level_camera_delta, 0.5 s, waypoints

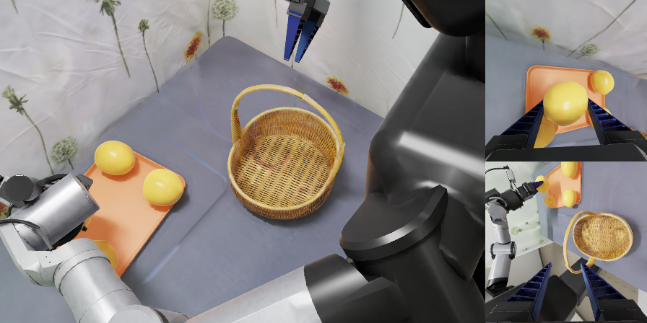R 89 649 638, -33 72 -61, 40 70 60, 60. L -327 858 436, -26 83 49, 44 -35 83, 78. Camera 968, 0 84 54, 100 0 0

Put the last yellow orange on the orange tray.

R500500500500500500499 L453532491507471505480
